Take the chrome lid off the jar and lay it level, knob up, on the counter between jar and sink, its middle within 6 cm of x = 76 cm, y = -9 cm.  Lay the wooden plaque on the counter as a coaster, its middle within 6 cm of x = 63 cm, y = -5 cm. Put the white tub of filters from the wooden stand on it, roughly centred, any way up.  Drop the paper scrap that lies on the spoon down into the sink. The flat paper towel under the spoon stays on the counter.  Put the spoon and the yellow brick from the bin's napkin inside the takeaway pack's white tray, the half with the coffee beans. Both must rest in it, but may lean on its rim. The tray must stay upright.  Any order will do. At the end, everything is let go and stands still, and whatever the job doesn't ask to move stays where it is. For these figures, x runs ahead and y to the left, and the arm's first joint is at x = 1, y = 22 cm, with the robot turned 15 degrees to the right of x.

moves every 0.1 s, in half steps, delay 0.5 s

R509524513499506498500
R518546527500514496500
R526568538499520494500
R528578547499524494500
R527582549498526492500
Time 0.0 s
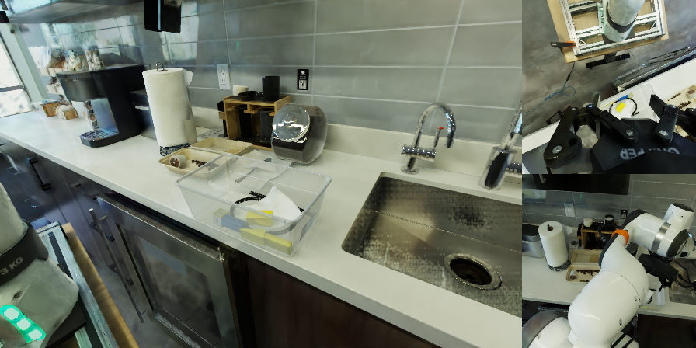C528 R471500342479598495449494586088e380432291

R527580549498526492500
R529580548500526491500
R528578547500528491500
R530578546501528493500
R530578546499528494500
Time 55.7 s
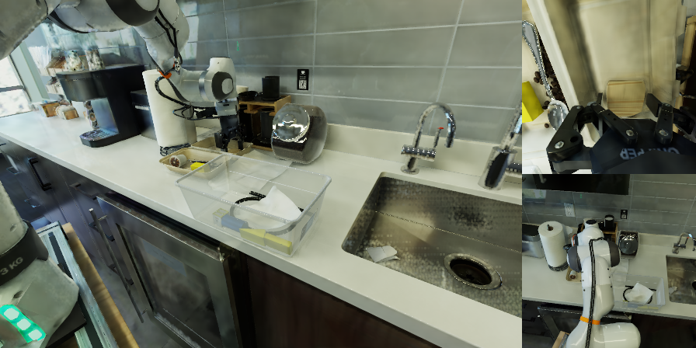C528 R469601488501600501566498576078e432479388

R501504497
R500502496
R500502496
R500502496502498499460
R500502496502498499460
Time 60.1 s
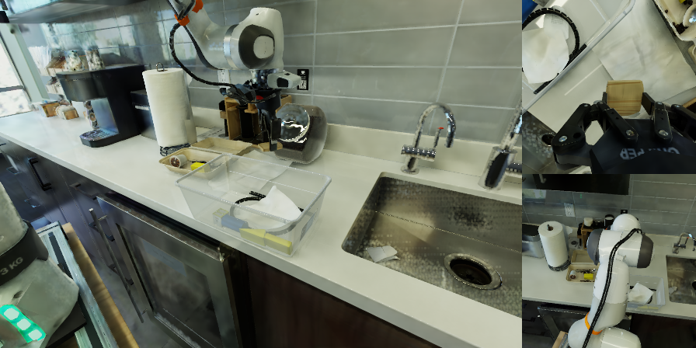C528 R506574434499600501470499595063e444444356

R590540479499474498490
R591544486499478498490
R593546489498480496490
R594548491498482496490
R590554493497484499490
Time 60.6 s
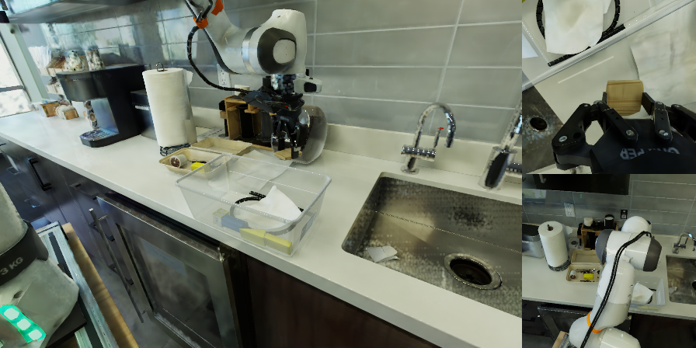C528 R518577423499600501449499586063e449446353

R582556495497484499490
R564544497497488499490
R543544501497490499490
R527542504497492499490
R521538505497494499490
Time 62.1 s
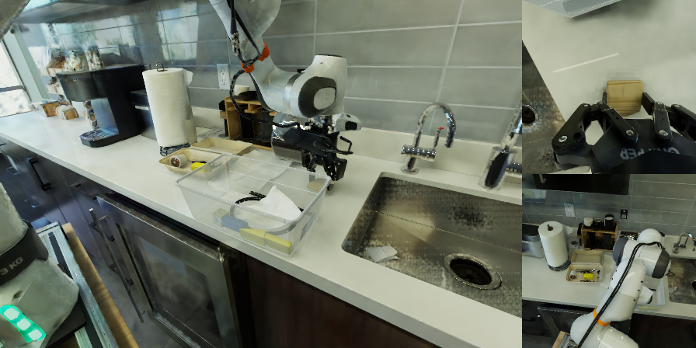C528 R540600418499600501436498577063e466466356

R505504493
R505504493
R505504493
R504506494
R504506494
R502506495
R502506495
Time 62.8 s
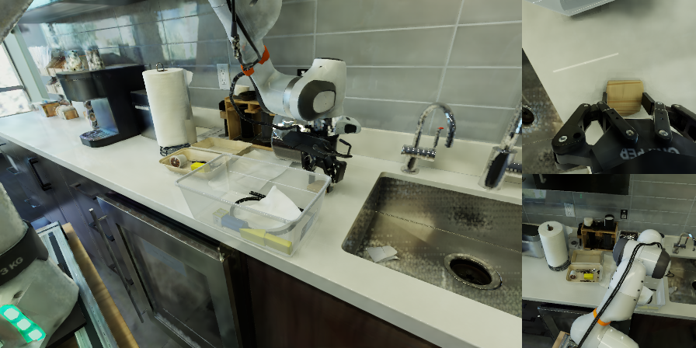C528 R540602418499600501436499577063e466467356

R502506495498500501519
R502504495498500501519
R502504495498500501519
R503500496498500501512
R502446504
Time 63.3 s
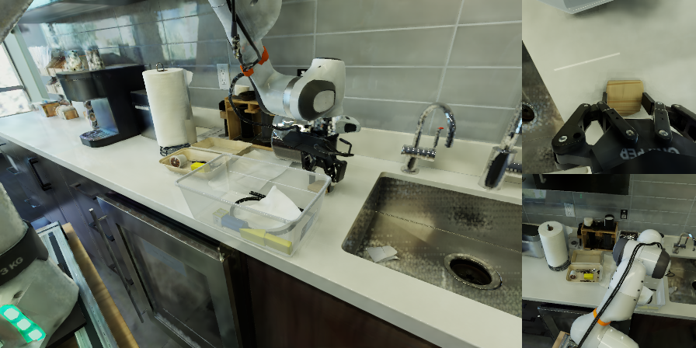C528 R541602418500600501435500576063e466467356

R501394506
R477358516506496495500
R448338521510490493500
R439372513507492496500
R416394511510488493500
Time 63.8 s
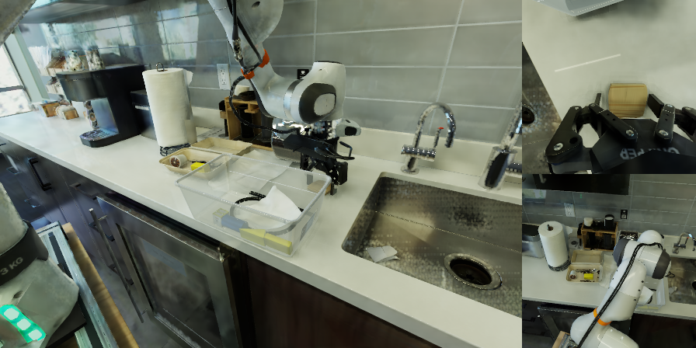C528 R541603416500600500434500576082e467468356

R405414512514486488500
R395420519517484485500
R387416521519482484500
R386412523519482484500
R389408524520482481500
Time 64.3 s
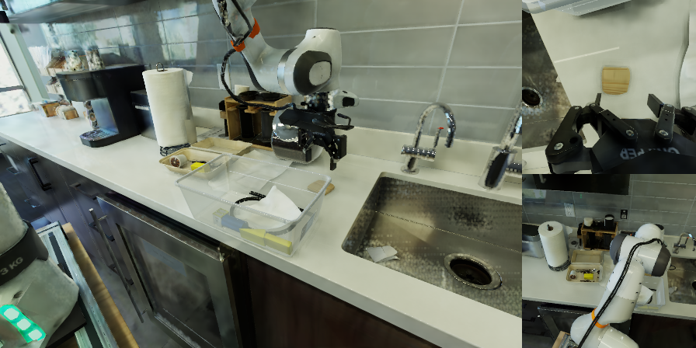C528 R539584421505600505432500573081e460457353

R394410529519482484500
R399414530519482484500
R409420537518484487500
R416426542518486487500
R436442529513490491500
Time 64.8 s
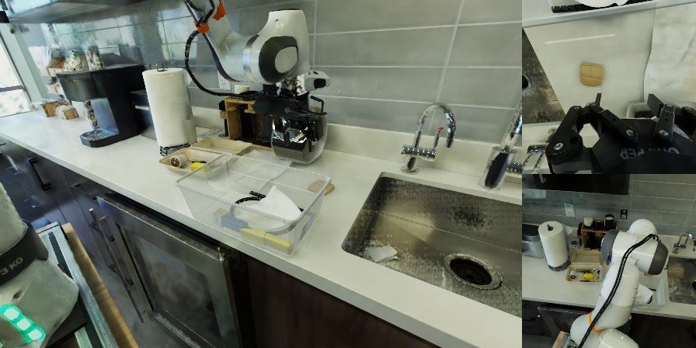C528 R526574428512598516425498566081e452445349

R444446535512490492500
R447448542512490492500
R457456535511492495500
R455454545511490495500
R455454554511490495500
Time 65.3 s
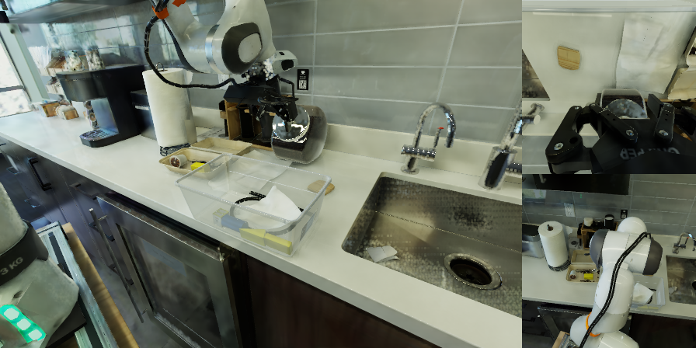C528 R509561439519593531417499555081e440437344

R464460540509492496500
R463458552509492496500
R464454563512490496500
R472458552510494497500
R470458560512492496500
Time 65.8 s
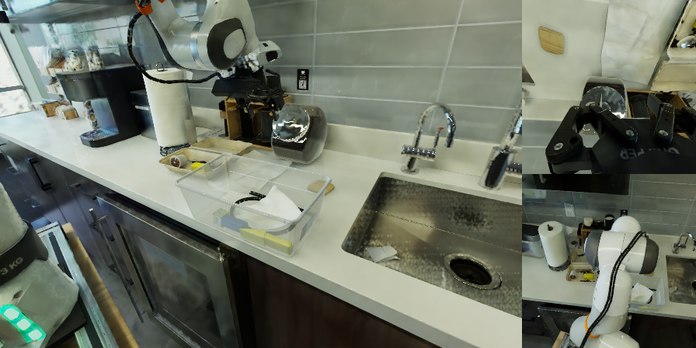C528 R501555448521590538413499549081e437435344

R468458570512490496500
R475466557510492497500
R471466568510492497505
R470468575510492497505
R478474563508494498500
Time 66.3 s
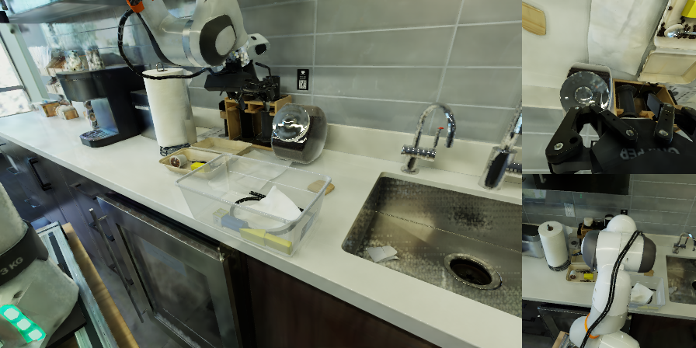C528 R495550457521587545410499543081e435435345

R476474572510492497500
R478474580509492496500
R486478565507494496500
R483478573507494496500
R483478582507494496500
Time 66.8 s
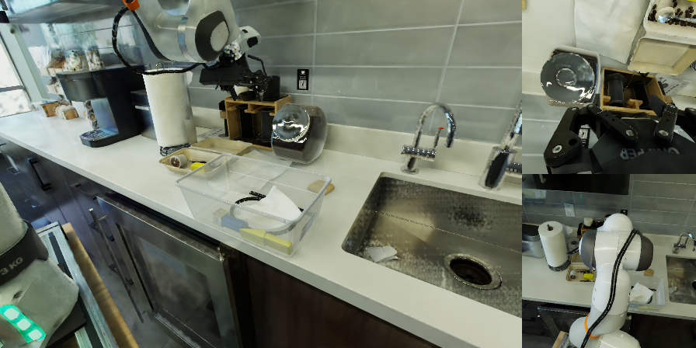C528 R489545467520584551407499537087e435435348

R482476594505494497500
R480476604506494499500
R482480607504496500500
R487484607503496501500
R488488606
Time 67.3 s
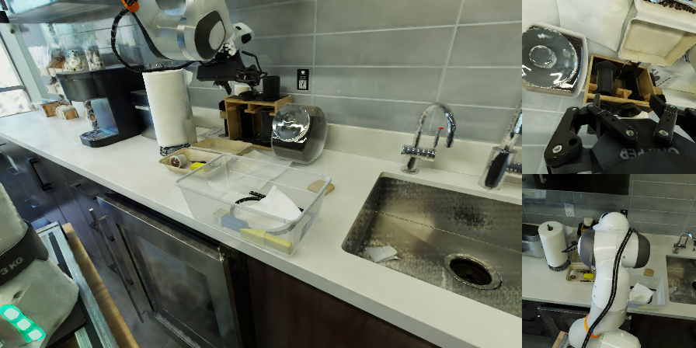C528 R484541479518581556405500531087e435438352

R489490608496498502500
R491492603
R492492596
R495492583496500502500
R498494559
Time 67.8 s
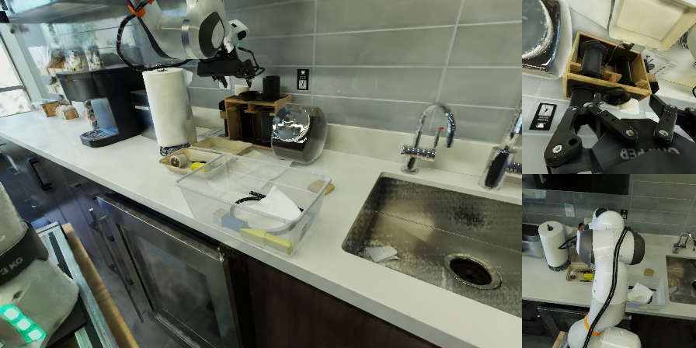C528 R480538495516578561403500526087e436443359

R500494549
R499492543
R496492540
R494492537
R492492533496502500500
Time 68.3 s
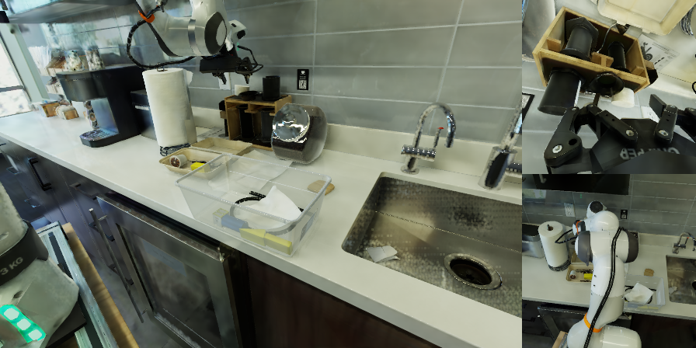C528 R477537511514578561403499523087e437451368

R493492530
R494492528
R494492528
R494492523
R495492516
